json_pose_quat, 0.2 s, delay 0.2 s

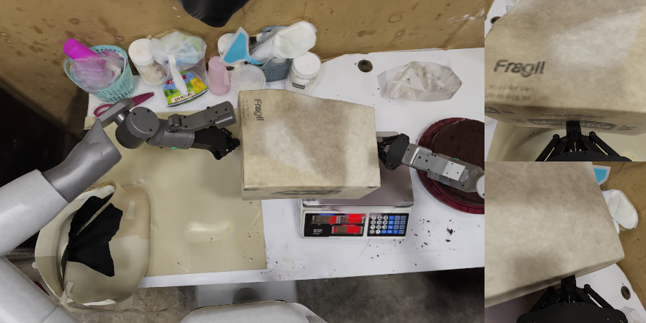R 429 -341 260, 60 62 -50, 79 -38 48, 0. L 452 3 268, 9 -76 -65, -99 -13 2, 0. Camera 174 8 975, 31 -2 -95, -7 -100 0
{"right": {"position": [0.429, -0.341, 0.260], "rotation": [0.052, -0.663, -0.556, -0.499], "gripper": 0.000}, "left": {"position": [0.452, 0.003, 0.268], "rotation": [0.283, 0.686, -0.595, 0.309], "gripper": 0.000}}

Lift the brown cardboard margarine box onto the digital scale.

{"right": {"position": [0.423, -0.340, 0.278], "rotation": [0.065, -0.635, -0.569, -0.519]}, "left": {"position": [0.434, -0.056, 0.286], "rotation": [0.308, 0.663, -0.602, 0.322]}}
